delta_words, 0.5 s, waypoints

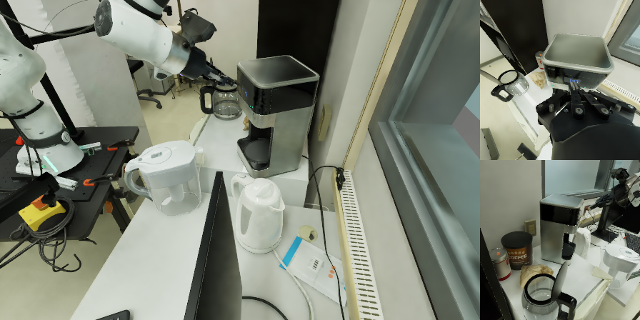R -29 303 684, 70 57 43, 53 0 -85, 0. Camera 645, 0 66 75, 100 0 0

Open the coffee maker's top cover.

R right 37 up 1 away 14
